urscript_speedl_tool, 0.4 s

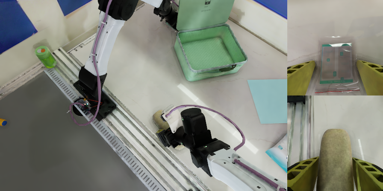R 98 672 190, -38 78 50, 80 0 60, 63. L 169 679 741, 47 80 37, 62 0 -79, 90. Camera 692, 1 90 43, 100 -1 0

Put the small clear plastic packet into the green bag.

speedl(in_tool([0.000, 0.000, 0.000, 0.00, 0.00, 0.00]), a=5) # right
rq_move(94) # right
speedl(in_tool([0.001, -0.001, 0.001, 0.01, 0.01, -0.01]), a=5) # left
rq_move(35) # left
